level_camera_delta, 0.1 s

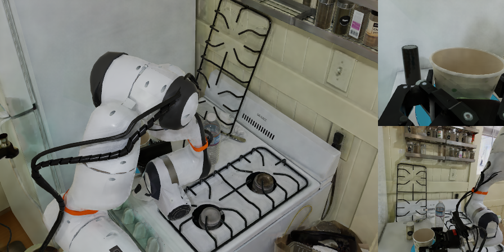R -175 970 1057, -44 6 90, 90 0 44, 80. Camera 1084, 0 65 76, 100 0 0

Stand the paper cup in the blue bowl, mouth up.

R500501499500500500507
